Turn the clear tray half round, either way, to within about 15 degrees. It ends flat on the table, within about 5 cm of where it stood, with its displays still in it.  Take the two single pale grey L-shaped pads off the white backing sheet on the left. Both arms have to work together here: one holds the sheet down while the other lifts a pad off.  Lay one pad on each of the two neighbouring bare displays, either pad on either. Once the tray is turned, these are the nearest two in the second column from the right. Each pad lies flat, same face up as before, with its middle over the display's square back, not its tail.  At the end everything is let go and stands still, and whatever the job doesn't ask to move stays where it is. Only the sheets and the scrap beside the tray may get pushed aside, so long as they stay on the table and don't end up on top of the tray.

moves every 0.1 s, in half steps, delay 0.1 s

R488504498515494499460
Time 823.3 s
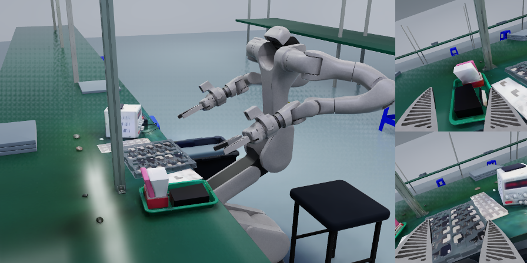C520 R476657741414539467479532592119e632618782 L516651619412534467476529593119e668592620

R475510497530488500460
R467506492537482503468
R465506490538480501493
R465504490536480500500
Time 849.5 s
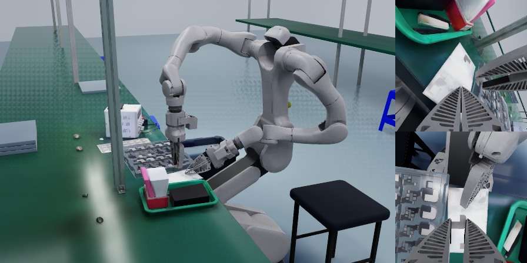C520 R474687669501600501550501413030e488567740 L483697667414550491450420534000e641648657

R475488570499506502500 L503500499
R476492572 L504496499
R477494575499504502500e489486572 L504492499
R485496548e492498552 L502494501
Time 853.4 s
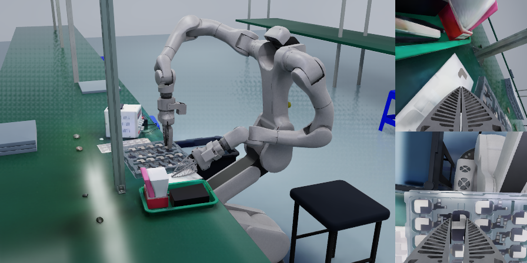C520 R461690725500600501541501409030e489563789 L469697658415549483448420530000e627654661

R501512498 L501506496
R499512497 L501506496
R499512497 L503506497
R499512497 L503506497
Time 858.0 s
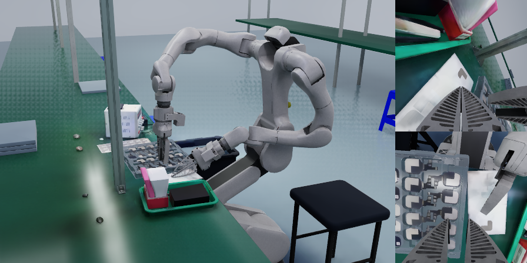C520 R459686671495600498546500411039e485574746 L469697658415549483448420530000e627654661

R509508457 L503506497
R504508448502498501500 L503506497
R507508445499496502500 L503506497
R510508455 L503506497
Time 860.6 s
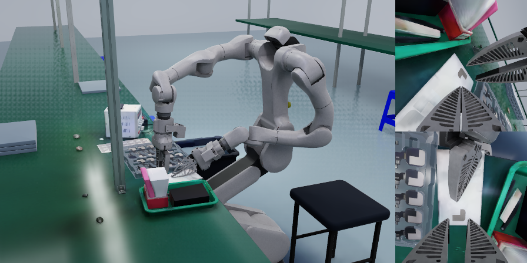C520 R459691650494600497550500413040e503596717 L469697658415549483448420530000e627654661

R500520500 L503506497
R499522502 L503506497
R497516503 L503506497
R495514502 L503506497
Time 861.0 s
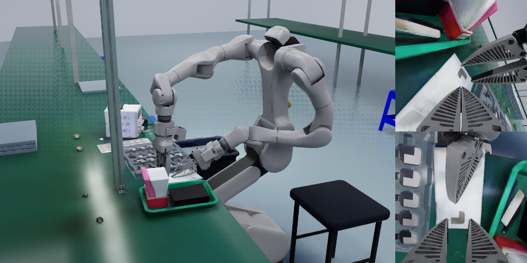C520 R460694649494600496550499414044e504598717 L469697658415549483448420530000e627654661

R495514502 L503506497
R495514502 L503506497
R495510502 L503506497
R495510502 L503506497
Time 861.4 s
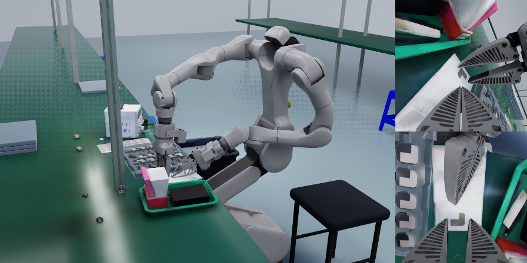C520 R460696650494600496550499414044e505599717 L469697658415549483448420530000e627654661

R496512501 L503506497
R496510501 L503506497
R496508501 L503506497
R496504501e509508493 L503506497
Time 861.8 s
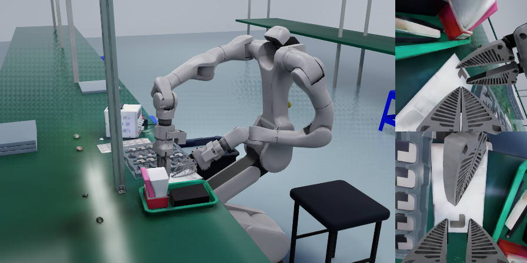C520 R460698650494600496550500414044e505600717 L469697658415549483448420530000e627654661

R496504501e508508495 L503506497
R500500500500500500500 L503506497
L503506497
L503506497
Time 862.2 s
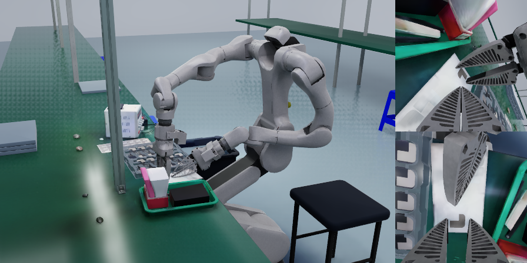C520 R460698650494600496550499414045e505600717 L469697658415549483448420530000e627654661

L503506497
R500500500500500500495 L503506497
R500500500500500500495 L503506497
R500500500500500500494 L503506497
R501500498500500500494 L503506497
R501500498500500500494 L503506497
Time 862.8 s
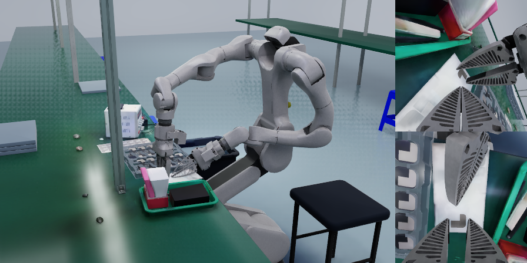C520 R460698650493600496551500414039e505600717 L469697658415549483448420530000e627654661

R501500496498500499494 L503506497
R503500497498500499494 L503506497
R503500497498500499494 L503506497
R503500497498500499494 L503506497
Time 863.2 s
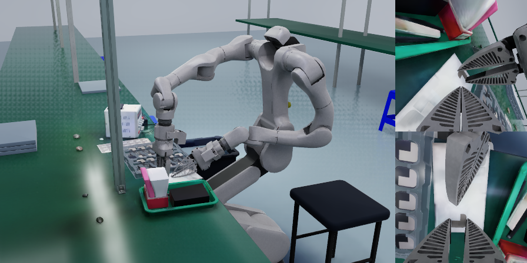C520 R460698650493600496551500414031e505600717 L469697658415549483448420530000e627654661

R503500497500500500494 L503506497
R503500497500500500495 L503506497
R501500496498500499495 L503506497
R501496496498500499507 L503506497
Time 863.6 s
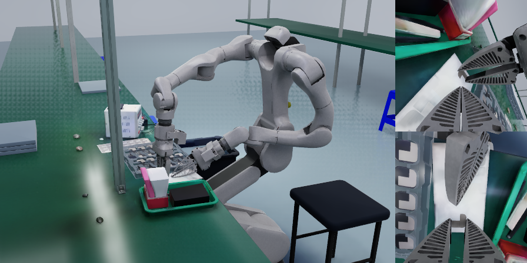C520 R460698650493600496551500414030e505600717 L469697658415549483448420530000e627654661

R503492497 L503506497
R503484497 L503506497
R503478497 L503506497
R501468496e470476523 L503506497
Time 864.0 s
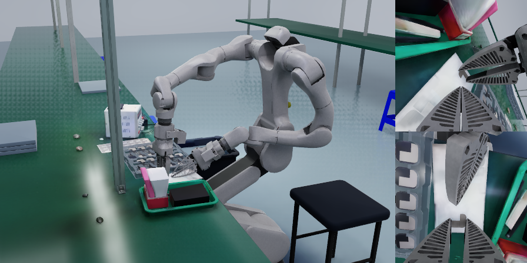C520 R460697650494600496550500414030e505599717 L469697658415549483448420530000e627654661

R501462496e444462550 L503506497
R493464495e449466546 L503506497
R485476501e475492527 L503506497
R483498513 L503506497
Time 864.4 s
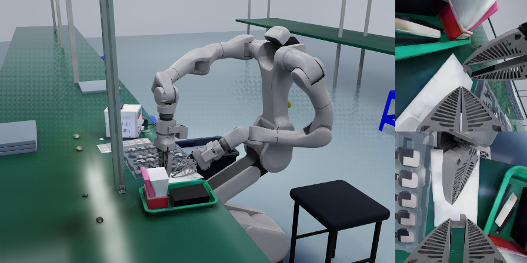C520 R462691648494600495552499415030e500594721 L469697658415549483448420530000e627654661

R496506511 L503506497
R496502505 L503506497
R495500502e505498493 L503506497
R496500501e505498493 L503506497
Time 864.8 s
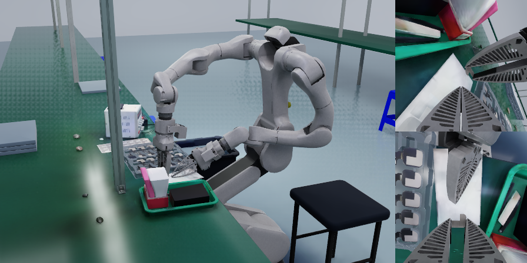C520 R461691649494600495551499414030e498595723 L469697658415549483448420530000e627654661

R495500502 L503506497
L503506497
L503506497
L503506497
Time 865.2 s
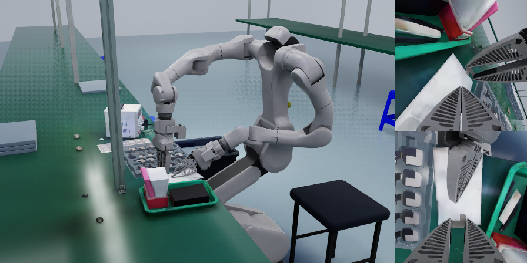C520 R460691649494600495551499414030e498595724 L469697658415549483448420530000e627654661

R496488518 L503498497
R492474533 L503490497
R479470558501504503500 L505484498
R477472568499506502500 L504482499
R478478560499506502500 L504486499
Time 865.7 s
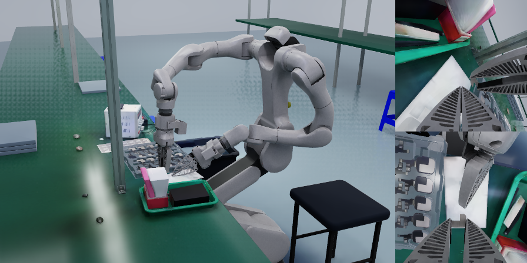C520 R461688657494600496551499414030e491591734 L469695658415550482447420529000e627654661

R478484562499506502500e472456566 L509482499
R481488570500506500500e475454570 L511478498
R477478564499506502500 L513478498
R478484567499506502500 L518476498
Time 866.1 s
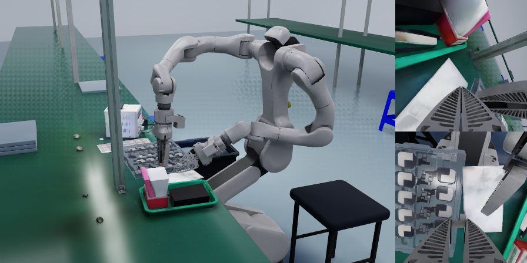C520 R458686672494600497548500412030e485583750 L471690657415549482447420529000e629653661

R480492572 L523472496
R479492569499504502500 L523472496
R481494570499506502500 L527472495
R482496572499506502500 L534472495
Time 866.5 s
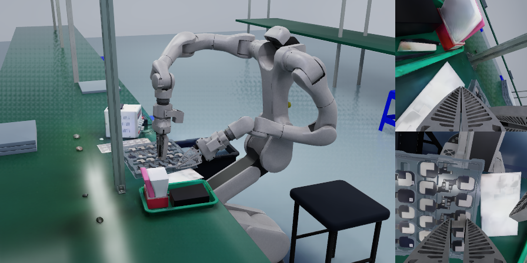C520 R456685684494600497547500412030e483580762 L475685656415549482447420529000e632652661

R483496570e502478565 L534474495
R481496570499506502500e505478563 L532478494
R479494569499506504500 L532480494e532484512
R482498566 L531482496e531484515
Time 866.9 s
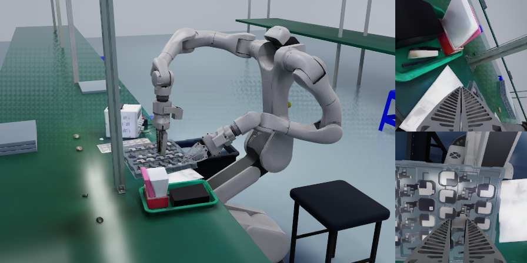C520 R455686698494600498544501410030e484578774 L481679655415549482447420529000e638650660

R485502565497504501500 L524484498
R487502559 L518488496
R490502552500504500500 L516492497
R491502542 L515494499
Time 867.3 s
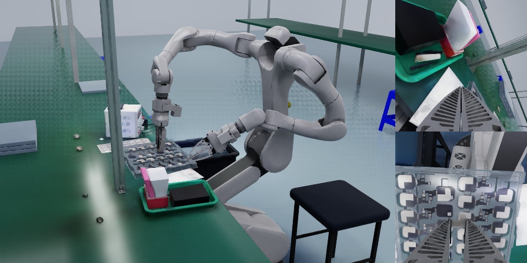C520 R452686711493600497542500409030e486577785 L485676654415550482447420529000e642647662

R492500527 L510496502
R494502521 L504500501e505496517
R495504519 Le502498518
R495506519
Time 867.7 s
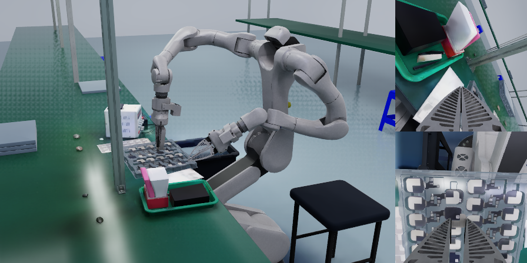C520 R452687717493600497541500409030e487578789 L487676654415550483447420529000e644646663

R495504515500502500500
R497504514
R498504512
R498504512
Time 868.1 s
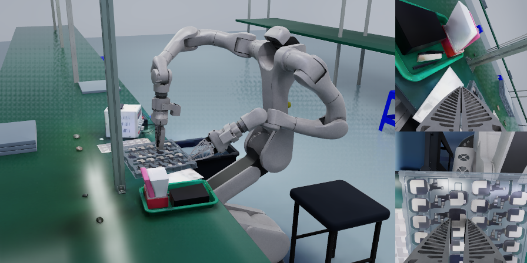C520 R451688719493600497540500408030e488578791 L487676654415550483447420529000e644646664

R498506512 Le501498515
R498506512 Le502498518
R499504508
R501502504
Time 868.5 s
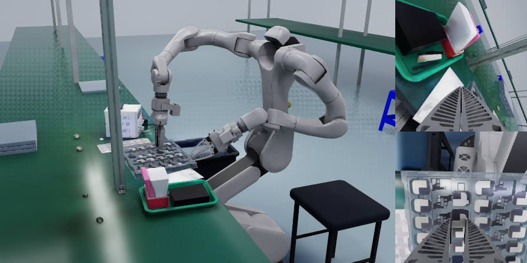C520 R450689720493600497540500408030e489578792 L487676654415550483447420529000e644646666

hold
hold
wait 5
R500506500
R500510500
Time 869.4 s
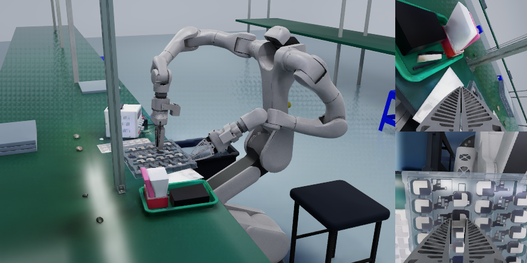C520 R450689721493600497541500409030e489578792 L487676654415550483447420529000e644646666

R500514500
R501514498
R501512496500502500500
R499512497
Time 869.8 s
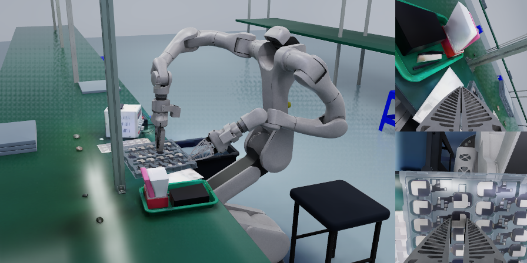C520 R451691721493600497541500409030e489579792 L487676654415550483447420529000e644646666

R499512497
R499512497
R499512497
R499510497
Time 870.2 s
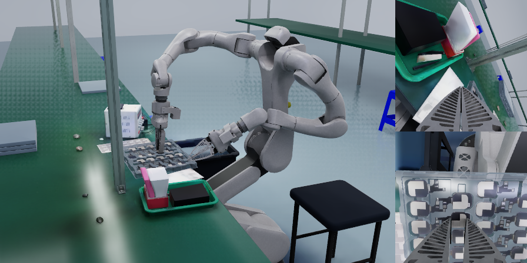C520 R451693721493600497540500408030e489580791 L487676654415550483447420529000e644646666

R499508497
R497508497
R496506499
hold
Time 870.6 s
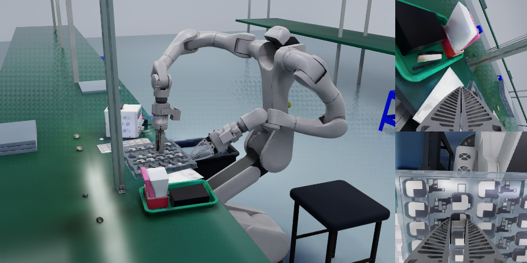C520 R451694721493600497540500408030e488581791 L487676654415550483447420529000e644646666

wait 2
R499500497499502502514
R499500497499502502509
R500500500500500500506
hold
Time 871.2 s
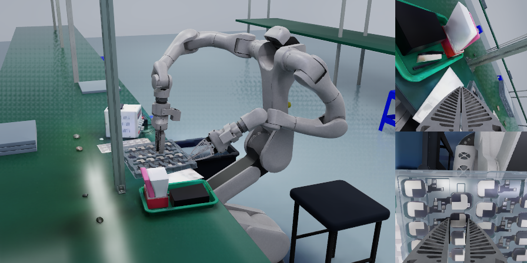C520 R451695720493600497540500408037e489581791 L487676654415550483447420529000e644646666

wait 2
R499492502
R499482502
R502468501
R502456501
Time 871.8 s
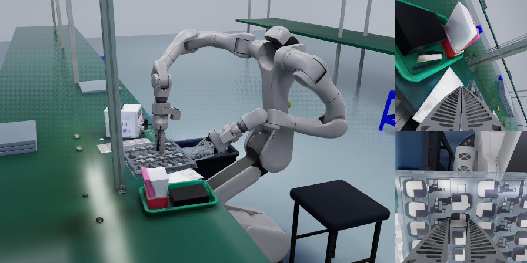C520 R451693721493600497540500408038e489580792 L487676654415550483447420529000e644646666

R506438502
R509422503
R513422505
R517428506
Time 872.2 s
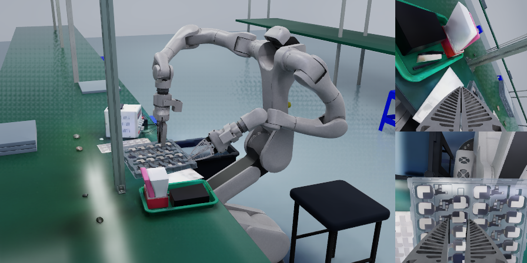C520 R454680722494600498540500408038e490575795 L487676654415550483447420529000e644646666

R511456504
R499480502
R497492501
R498494499
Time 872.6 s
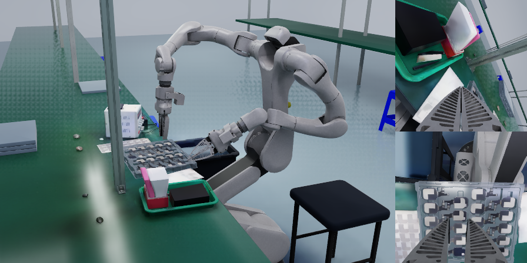C520 R456675722493600497540500408038e491572797 L487676654415550483447420529000e644646666

R498494499
R500494500
R500496500
hold
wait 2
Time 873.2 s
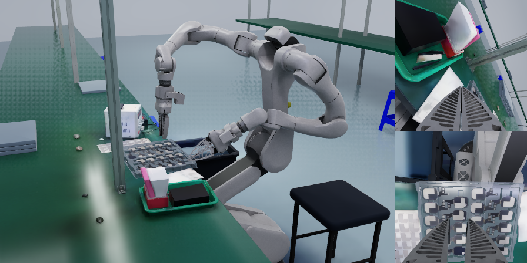C520 R455675722493600497540500408038e491572797 L487676654415550483447420529000e644646666

hold
hold
hold
hold
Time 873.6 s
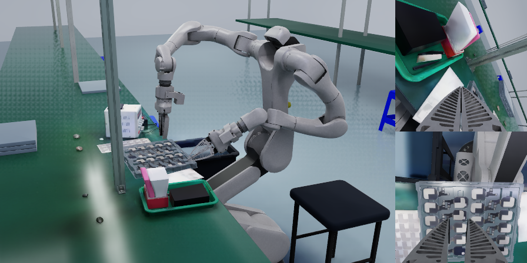C520 R455675722493600497540500408038e491572797 L487676654415550483447420529000e644646666

hold
hold
hold
hold
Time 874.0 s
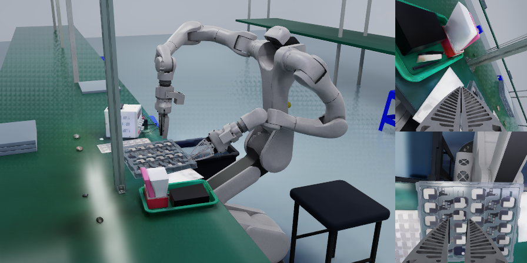C520 R456675722493600497540500408038e491572797 L487676654415550483447420529000e644646666

hold
hold
hold
hold
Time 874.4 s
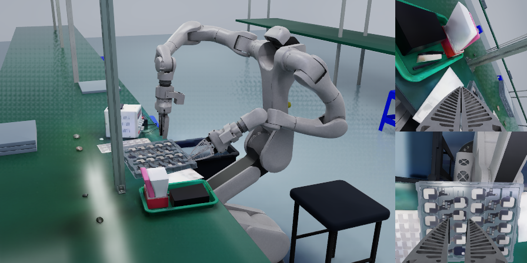C520 R456675722493600497540500408038e491572797 L487676654415550483447420529000e644646666

done
